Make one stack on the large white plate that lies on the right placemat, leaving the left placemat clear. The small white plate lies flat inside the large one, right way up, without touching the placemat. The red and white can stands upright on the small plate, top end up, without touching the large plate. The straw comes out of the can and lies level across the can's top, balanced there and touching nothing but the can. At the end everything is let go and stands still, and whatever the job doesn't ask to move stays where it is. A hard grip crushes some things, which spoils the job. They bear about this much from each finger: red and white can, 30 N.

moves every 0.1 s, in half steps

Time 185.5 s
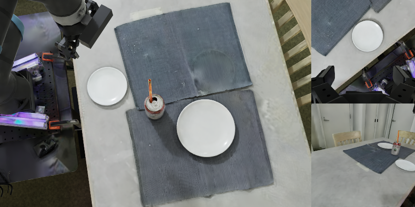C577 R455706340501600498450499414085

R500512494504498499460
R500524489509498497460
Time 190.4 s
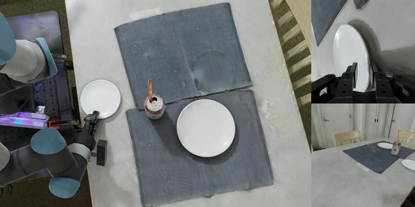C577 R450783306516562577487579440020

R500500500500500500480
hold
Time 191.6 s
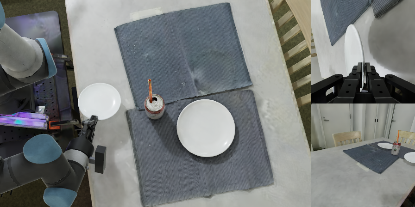C577 R452765299516561578487579440005

R559350396499506499495
R575352390499506499495
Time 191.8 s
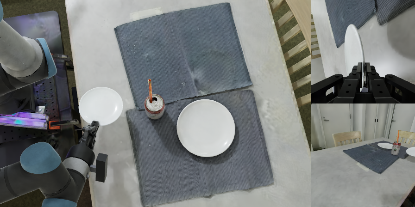C577 R455756292517561577487579440005

R596364389499508499495
R616374390499510499495
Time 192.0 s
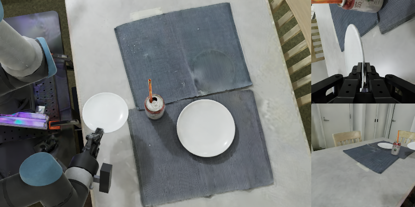C577 R460747286518561577486579440005

R637394398500512500495
R654410404500514500495
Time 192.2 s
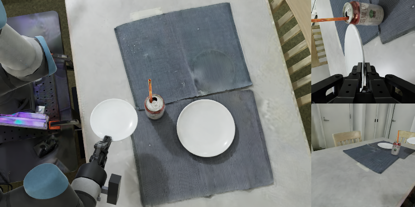C577 R468741279520561576484579441005

R670438416500516500495
R681460427500516500495
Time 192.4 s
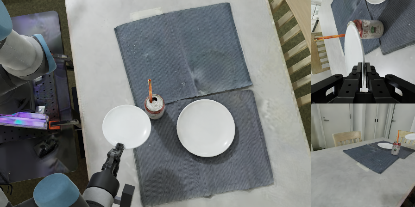C577 R478736274522561576482579441005

R690490446500518500495
R694516462500520500495
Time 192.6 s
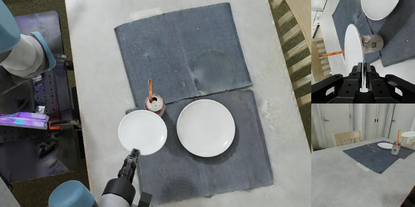C577 R489735270525561575480579442005

R692546483500522500495
R687570501500524500495
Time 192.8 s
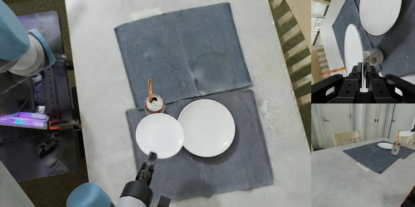C577 R501738269528561574477579443005

R673594522499526499495
R660612537499528499495
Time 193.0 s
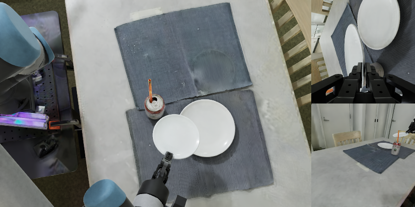C577 R512743270532562572474579444005

R637622550499528499495
R618628562500528500495
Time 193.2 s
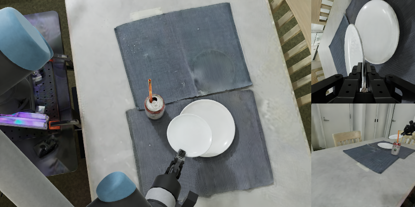C577 R521750272536562570471579445005

R592620564500524500495
R570612563501522499495
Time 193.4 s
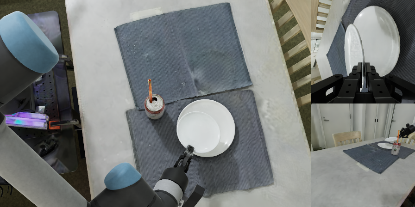C577 R527758276540562567468578447005

R549588553501518499495
R532568541501514499495
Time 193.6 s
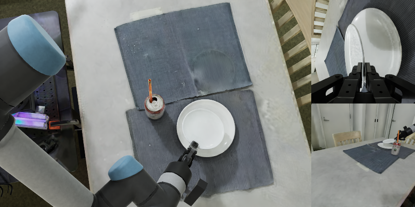C577 R530764279543562566466579448005

R519544529500508500495
R511526517
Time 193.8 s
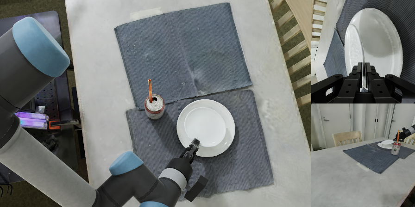C577 R532767281544562565465579449005

R504514510
R501506504
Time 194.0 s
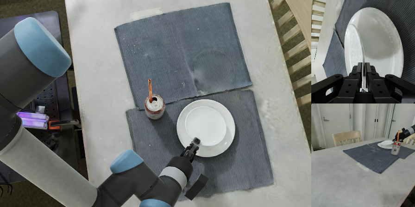C577 R532768282545562565465579449005

R500504503
hold
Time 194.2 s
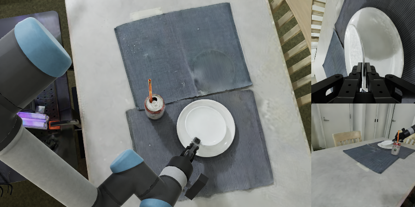C577 R532768282545562565465579449005

hold
hold
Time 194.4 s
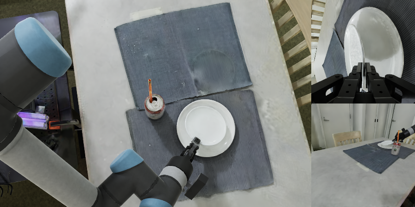C577 R532768282545562565465579449005

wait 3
R504508499
R508516500
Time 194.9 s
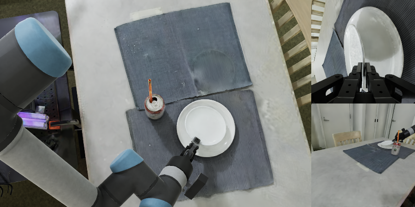C577 R532769282545562565465579449005

R513530502
R515542502
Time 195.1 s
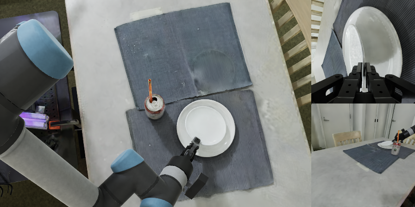C577 R533770283545562565465579449005

R513544499
R509544497
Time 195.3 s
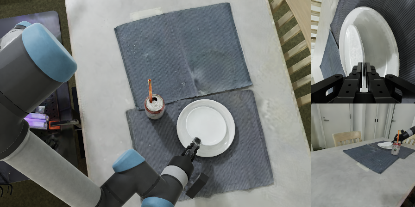C577 R533773283544562565464579449005

R504536496
R503530494
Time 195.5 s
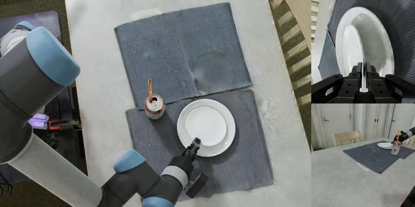C577 R534775283545562565465579449005

R502520496
R502514496
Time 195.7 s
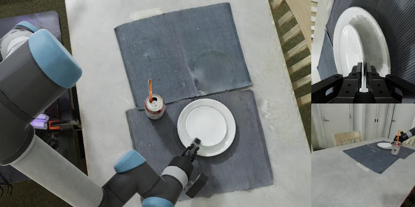C577 R534777283545562565465579449006

R500508497
R500504497
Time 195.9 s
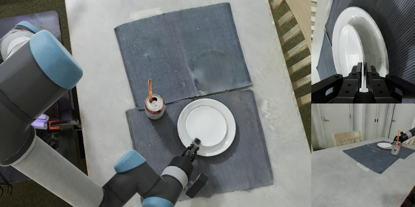C577 R534777283545562565465579449006

hold
hold
hold
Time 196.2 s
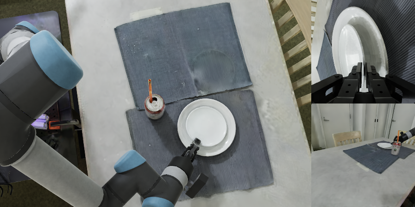C577 R534778283545562565465579449006

R500500497500500500514
R500500497500500500511
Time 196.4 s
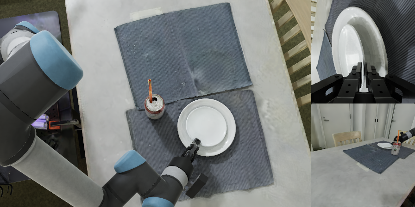C577 R534778282545562565465579449006

R497496494500500500511
R495494491500500500511
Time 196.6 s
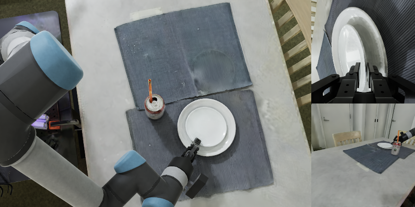C577 R534778282545562565465579449015

R491486484500500500505
R487480480
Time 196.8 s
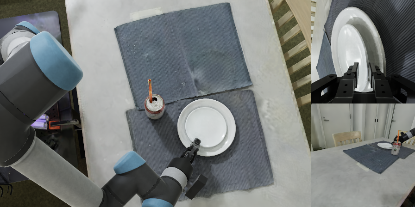C577 R533778282544562565465579449017

R483458472
R480438467
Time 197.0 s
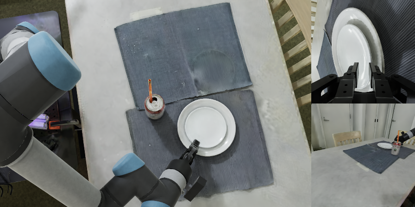C577 R532776280544562565465579450017

R480430470
R483428472
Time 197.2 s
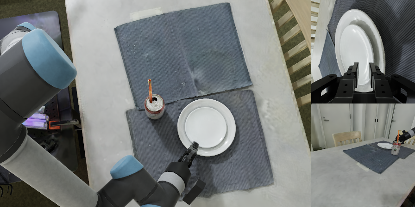C577 R531772278544562565465579450017

R488444481
R493460487
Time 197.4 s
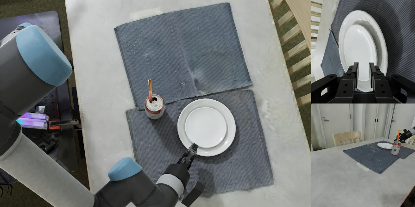C577 R530769277544562565465579450017

R496474493
R499484496
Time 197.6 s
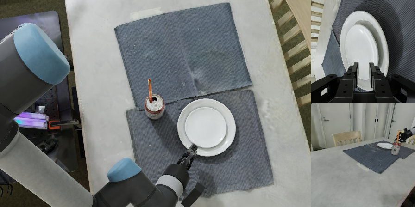C577 R530768276544562565465579450017

R500488497
R501490499
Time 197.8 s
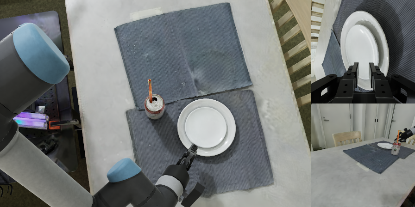C577 R530767276544562565465579450017

R501492499
R500494500
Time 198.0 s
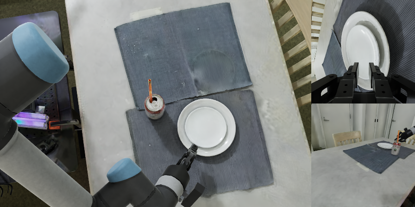C577 R530767276545562565465579449017

hold
hold
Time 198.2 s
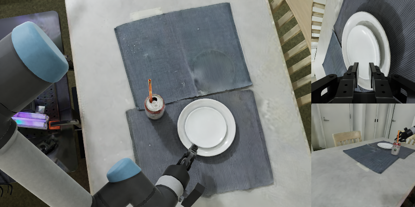C577 R530766276545562565465579449017

hold
hold
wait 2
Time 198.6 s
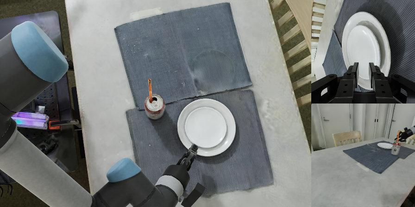C577 R530766276545562565465579449017

R494498505503504506540
R488494508504508513540
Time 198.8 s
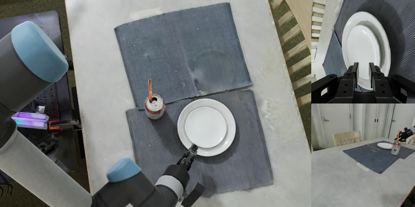C577 R529766276545562565464579450017

R473482515509516530540
R460470521511522544540
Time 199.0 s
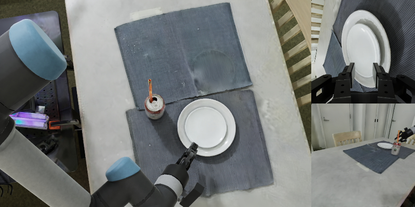C577 R528765277543563564459577452035

R442454532516532567540
R428442540520538583540
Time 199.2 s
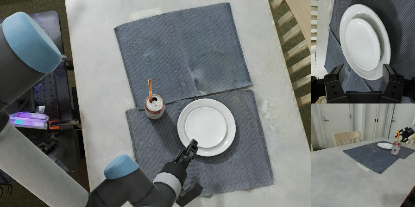C577 R525763278539566564447573457056

R415434546523544596529
R408430550524548603529
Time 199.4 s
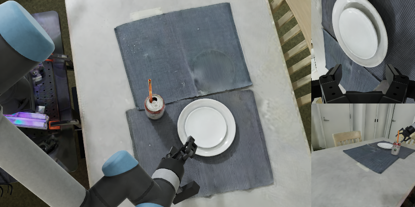C577 R520759281532570564430563466071

R402432553524550606521
R399438556524550608508
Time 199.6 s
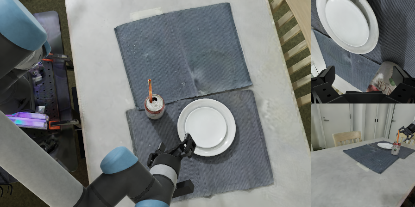C577 R514755284523572565415547477084

R405450553522546600500
R410462550519542591500
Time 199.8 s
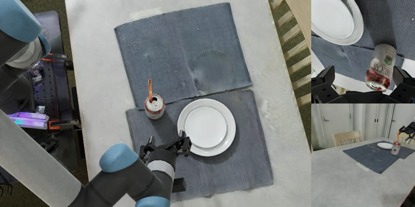C577 R508752287513573567405528488085

R429472541516534573500
R444482533512526554500
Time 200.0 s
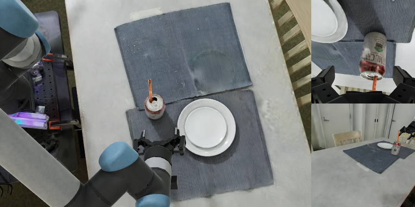C577 R503751289506572569401512497085

R464488523509516536500
R480492513503510521500
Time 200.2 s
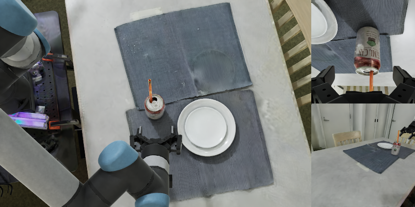C577 R501750291503571570400503501085

R488494508502504511500
R496496504
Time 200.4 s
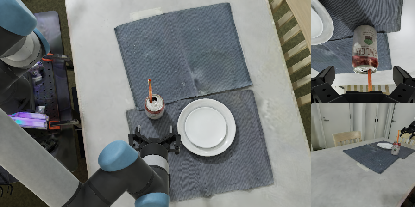C577 R500750291502571571400501502085

R500498503
R501498501
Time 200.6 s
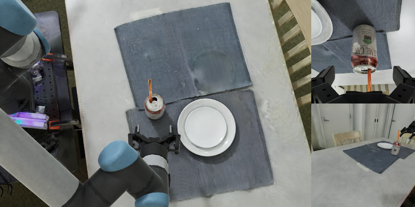C577 R500749292502571571400500502085

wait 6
R498510510
R498520518500502500500
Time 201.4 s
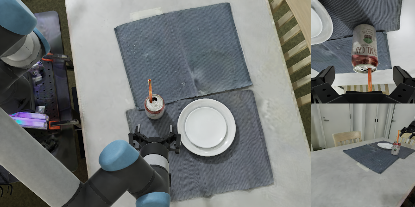C577 R500749292501571571400500502085

R497542541500504500500
R496560561
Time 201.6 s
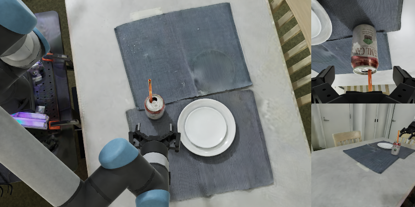C577 R500751294502571571400500503085

R499576578500506500500
R500584588
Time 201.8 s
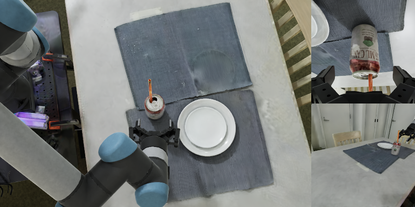C577 R500756298502571571400500504085

R500582585
R500578579
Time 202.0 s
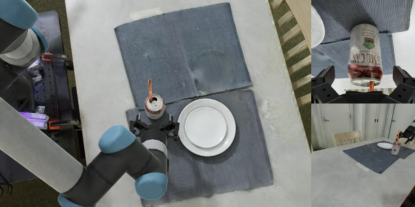C577 R500761303503571570400500505085

R501562562
R500548547
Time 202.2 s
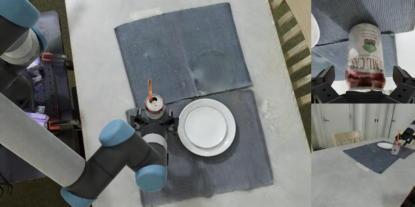C577 R500765307503571570400500505085

R499530531
R499518520
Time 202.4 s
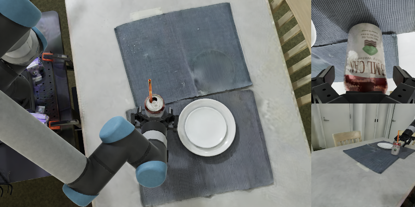C577 R500767309503571570400500505085

R498512513
R498506507
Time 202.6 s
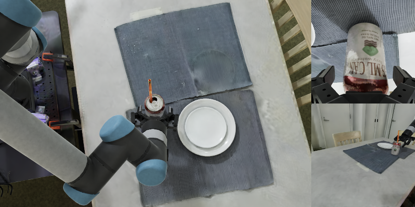C577 R500767310503571570400500505085

R498506504
R497504503
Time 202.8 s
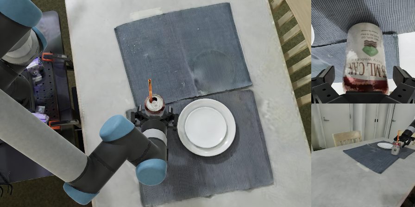C577 R500767310503571570400500505085

hold
hold
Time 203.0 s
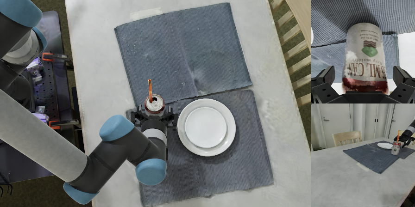C577 R500768310503571571400500505085

hold
hold
hold
